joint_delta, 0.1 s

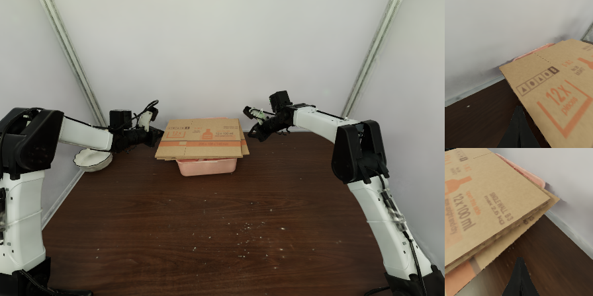R joints 19 148 133 -34 -27 -26, 582 -116 84, 41 61 -68, 83 -56 -1, 0. L joints -7 124 76 22 24 10, 569 256 96, 77 -51 -39, -55 -84 2, 0. Camera -113 -14 582, 77 2 -64, 2 -100 0

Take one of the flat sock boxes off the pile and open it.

L505473470506513508500
